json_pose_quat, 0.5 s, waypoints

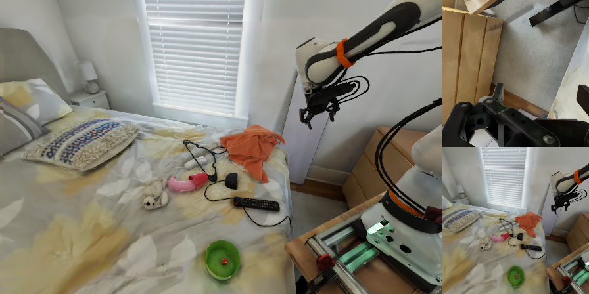R 380 -46 329, -26 -37 -89, 39 81 -44, 89. Camera -63 657 667, 75 -36 -56, -42 -91 3
{"arm": {"position": [0.380, -0.046, 0.329], "rotation": [0.087, -0.226, -0.946, 0.214], "gripper": 0.089}}

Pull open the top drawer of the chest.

{"arm": {"position": [0.409, -0.249, 0.245], "rotation": [0.118, -0.307, -0.880, 0.342]}}
